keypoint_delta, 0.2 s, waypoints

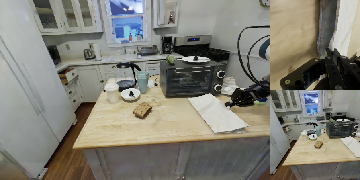R 468 360 469, -67 71 22, -73 -69 2, 9. Camera 404, -3 45 89, 100 6 0

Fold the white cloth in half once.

R500508501488489501501500500
